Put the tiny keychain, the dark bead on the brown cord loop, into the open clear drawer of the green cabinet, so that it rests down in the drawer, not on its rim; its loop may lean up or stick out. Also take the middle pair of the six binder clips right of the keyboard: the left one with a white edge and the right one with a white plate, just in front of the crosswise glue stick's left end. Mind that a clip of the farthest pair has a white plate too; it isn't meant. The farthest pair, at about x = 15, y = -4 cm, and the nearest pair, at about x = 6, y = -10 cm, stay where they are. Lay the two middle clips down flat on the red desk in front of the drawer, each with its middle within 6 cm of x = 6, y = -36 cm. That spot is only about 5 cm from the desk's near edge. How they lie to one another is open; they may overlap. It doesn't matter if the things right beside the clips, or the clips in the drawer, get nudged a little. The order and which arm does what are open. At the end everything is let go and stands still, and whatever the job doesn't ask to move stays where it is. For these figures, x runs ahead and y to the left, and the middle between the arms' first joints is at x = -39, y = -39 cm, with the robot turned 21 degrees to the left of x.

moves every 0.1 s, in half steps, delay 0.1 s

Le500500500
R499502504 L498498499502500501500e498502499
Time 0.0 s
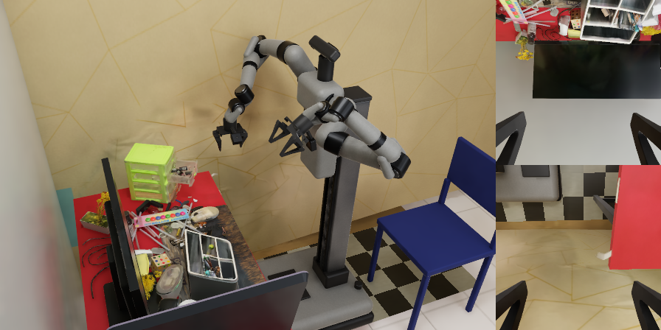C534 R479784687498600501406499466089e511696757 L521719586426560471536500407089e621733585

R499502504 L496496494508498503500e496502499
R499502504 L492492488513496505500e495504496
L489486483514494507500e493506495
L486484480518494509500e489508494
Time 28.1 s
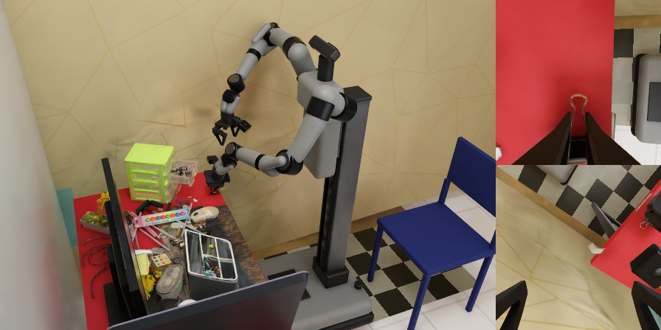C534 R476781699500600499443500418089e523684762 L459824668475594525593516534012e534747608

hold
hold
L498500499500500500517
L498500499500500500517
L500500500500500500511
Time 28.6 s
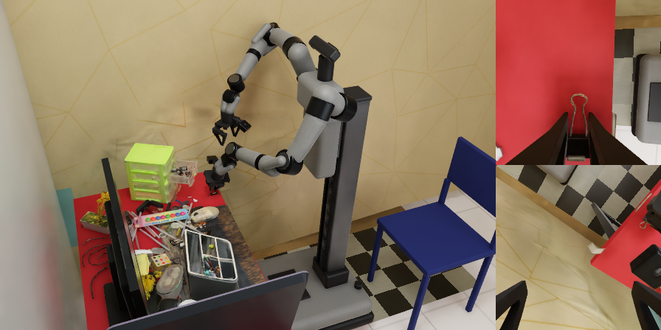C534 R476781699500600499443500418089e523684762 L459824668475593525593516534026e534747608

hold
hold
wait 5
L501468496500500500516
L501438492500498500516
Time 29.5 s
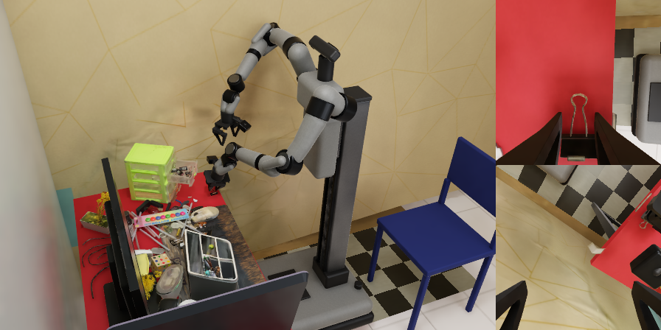C534 R476781699500600499443500418089e523684762 L459823668475593525593516534031e534747607

L502416467503498499509
L508420437501496496500
L498454408498492495500
L490484411500492496500
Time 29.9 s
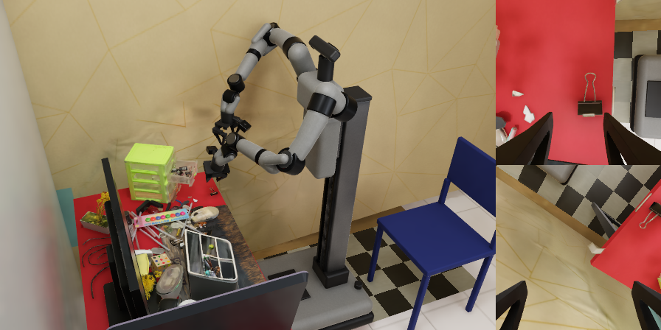C534 R476781699500600499443500418089e523684762 L459808662474593526592516535043e535741599

L492496423501494496500
L500500453
L494496457
L489496449503498497500
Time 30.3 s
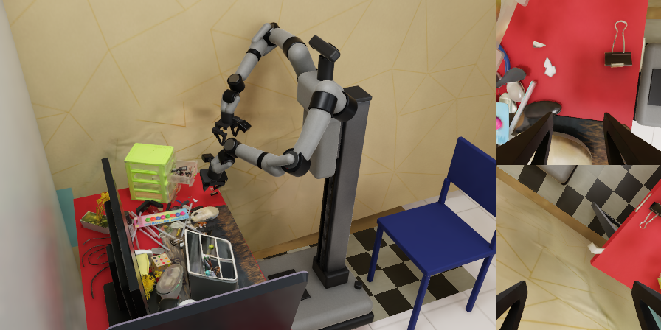C534 R476781699500600499443500418089e523684762 L458808647475594524591515539043e539737592

L484496428
L492502442499496497500
L497506445500496496500
L490502441501496496500
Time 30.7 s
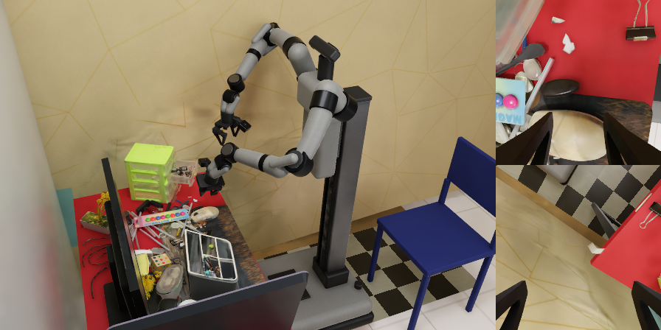C534 R476781699500600499443500418089e523684762 L455807637475594524591514540043e541734589

L484496428501494496500
L493502444500494496500
L495502449
L490500441503498497500
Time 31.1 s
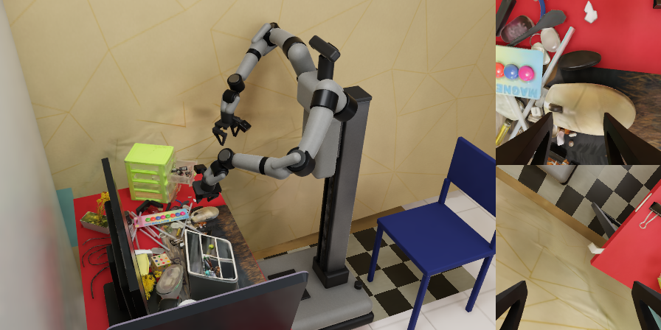C534 R476781699500600499443500418089e523684762 L453807626476594524590513542043e542732586

L485498426503494497500
L493500444499494497500
L495502451
L490502441501498496500
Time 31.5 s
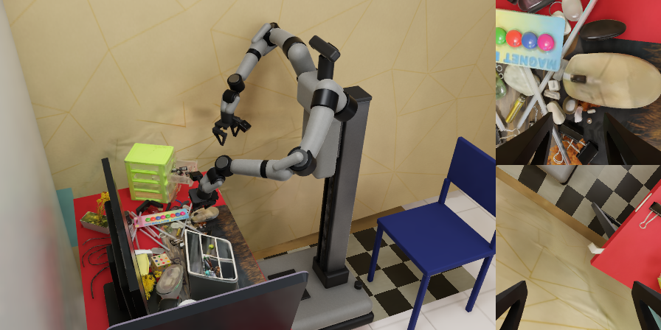C534 R476781699500600499443500418089e523684762 L451807615476594524589511545043e543730584

L484500424501494498500
L489498449
L496508454501496498500
L494516447
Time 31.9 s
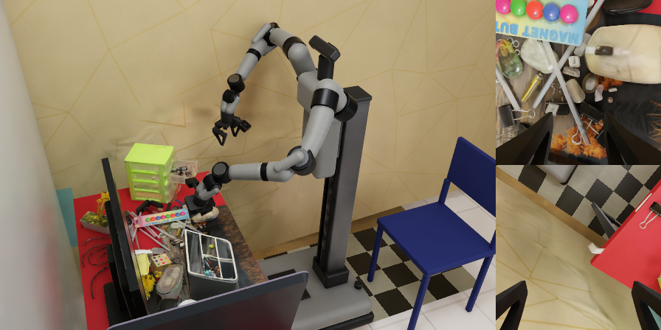C534 R476781699500600499443500418089e523684762 L448807603476594525588510546043e542729584

L492516440501496496500
L498518459
L499510487
L495512496
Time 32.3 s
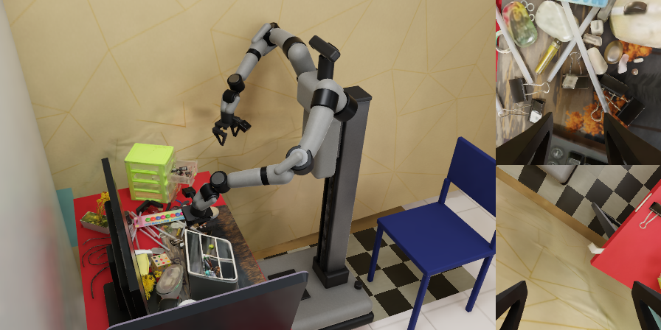C534 R476781699500600499443500418089e523684762 L447810593477594524587509548043e541730585

L494518493501498498500
L497522490
L498520495
L497516497
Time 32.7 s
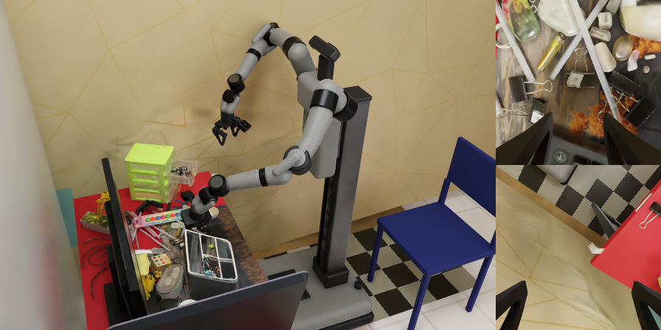C534 R476781699500600499443500418089e523684762 L446813591477595523587509549043e540731587

L498514495
L499514497
L499514497
L499510497
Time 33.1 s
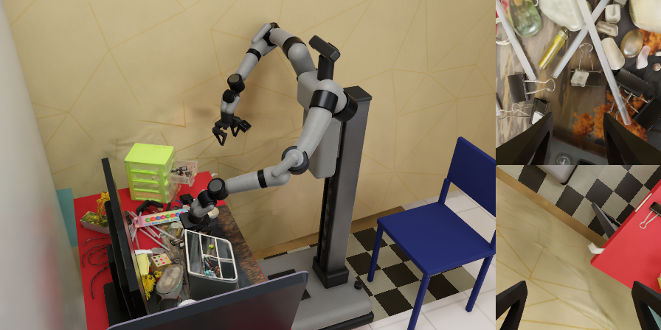C534 R476781699500600499443500418089e523684762 L445816590477595523587509549043e538732588

L502506501
hold
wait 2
L499506508503496499500
L497512514503494499500
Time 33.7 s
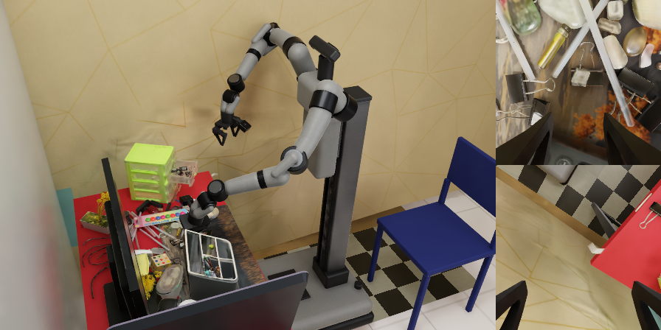C534 R476781699500600499443500418089e523684762 L445817590477595523587509549043e537733589

L494514517500494500500
L495514513
L497512508
L499514504
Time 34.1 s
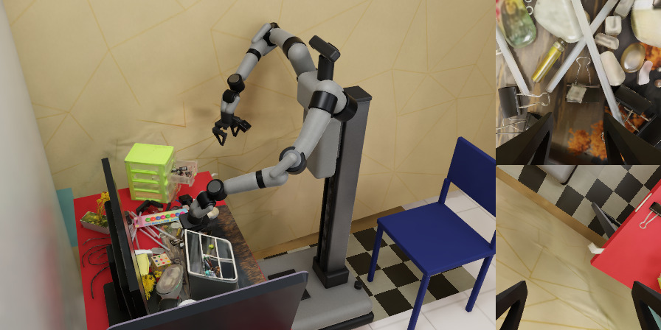C534 R476781699500600499443500418089e523684762 L444819593477594524586508551043e536734591

L499514504
L496512505
L495510507
L495510507
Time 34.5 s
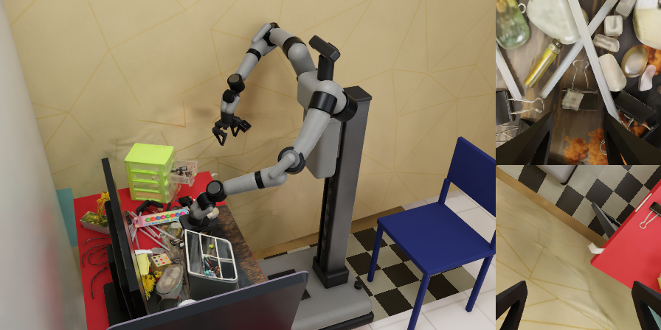C534 R476781699500600499443500418089e523684762 L444821594477595523585508552043e535735593

L495510507
L495512507
L496508505
L497502501
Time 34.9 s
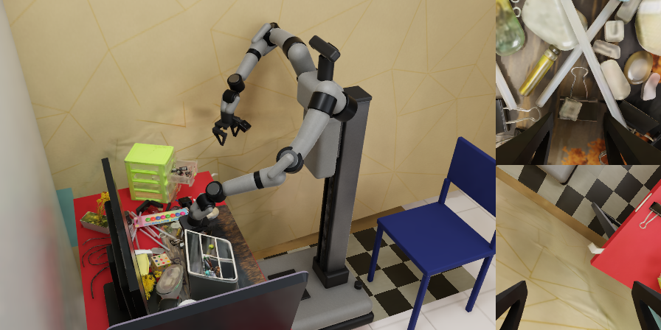C534 R476781699500600499443500418089e523684762 L443823596477595523585508552043e534736595

hold
hold
L499500497
hold
hold
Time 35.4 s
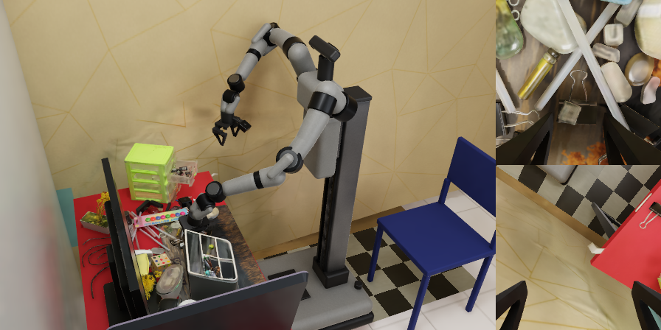C534 R476781699500600499443500418089e523684762 L443823596477595523585508552043e534736595

hold
L499500497502498501481
L500500500500498500481
L502502501501500498491
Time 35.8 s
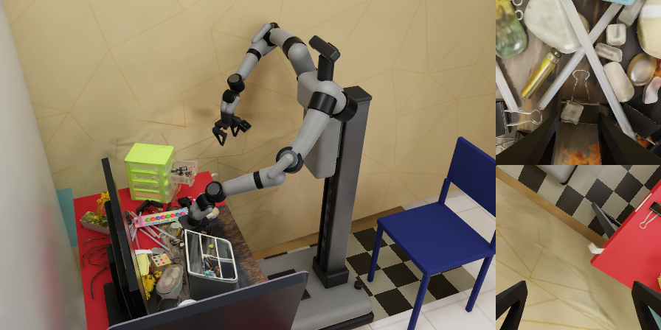C534 R476781699500600499443500418089e523684762 L443823596477594523585508552032e534736595

L499500502501500498494
L502502501500500500494
L502502501500500500494
L502502501501500498504
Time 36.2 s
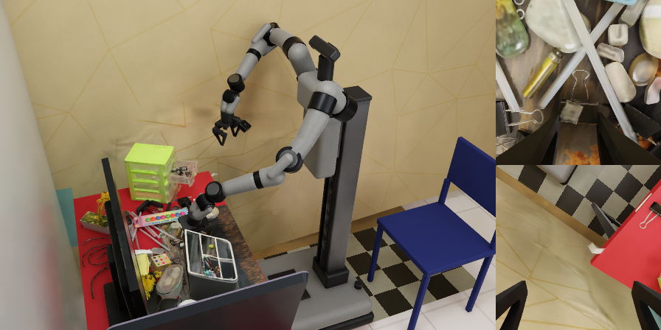C534 R476781699500600499443500418089e523684762 L442823596477594523585508552031e534736595

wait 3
L507496488
L511492476
L508470477
L504448484
L500422506499500504500
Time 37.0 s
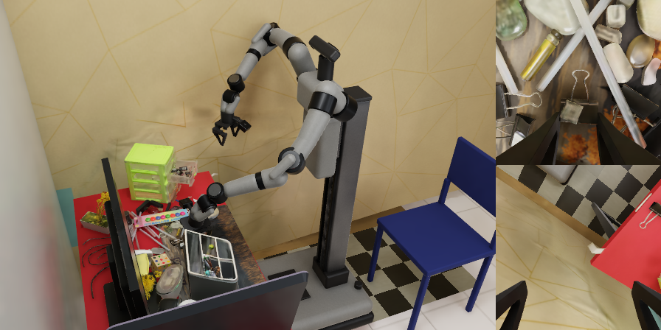C534 R476781699500600499443500418089e523684762 L445821593478595523585507553031e536735592

L503408520497500508500
L509436544497502508500
L518470549496500505500
L526490563497500503500
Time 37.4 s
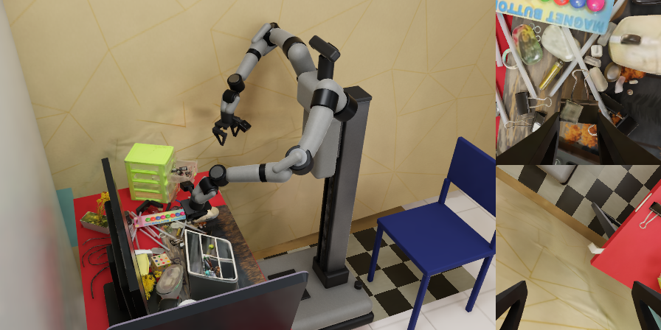C534 R476781699500600499443500418089e523684762 L445806600474594523585511552031e541730585

L517494540
L513494541499500504500
L518498549
L523498577499502504500
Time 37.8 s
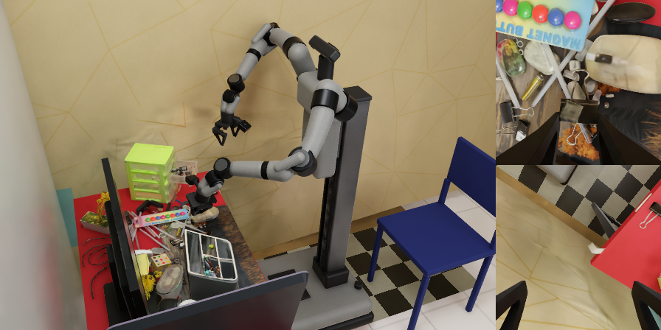C534 R476781699500600499443500418089e523684762 L450806609473594519584514553031e544731584

L514498554
L515498552500502504500
L518496560
L527498578499502504500
